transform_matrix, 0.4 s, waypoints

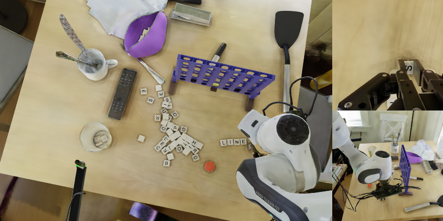R 460 -1 21, -4 -3 -100, -89 -45 5, 17. Camera 297 236 1051, 16 6 -99, 39 -92 1
matrix: 0.456 -0.889 -0.038 0.460 -0.890 -0.455 -0.029 -0.001 0.009 0.047 -0.999 0.021; gripper: 0.017

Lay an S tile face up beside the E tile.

matrix: 0.448 -0.894 0.002 0.474 -0.894 -0.448 0.000 0.006 0.001 -0.002 -1.000 0.016; gripper: 0.000
